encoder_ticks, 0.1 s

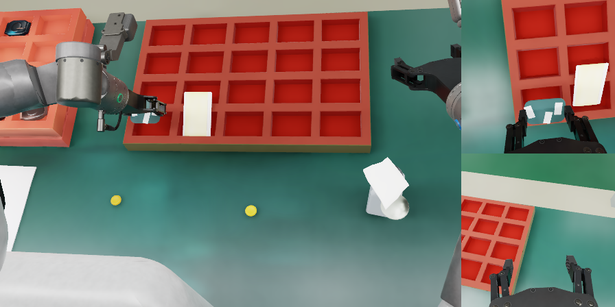R joints -6 16 24 -116 -10 55 48, 470 -334 224, 80 21 -57, 25 -97 1, 72. L joints -69 35 95 -93 -133 20 64, 461 127 89, 34 0 -94, 1 -100 0, 53. Camera 19 -203 874, 41 19 -89, 9 -98 -16
1982,2228,2318,725,1931,2672,2592,72,1260,2445,3126,987,529,2275,2776,53

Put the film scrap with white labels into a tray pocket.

1982,2228,2318,725,1931,2672,2592,72,1267,2443,3127,993,539,2273,2768,49
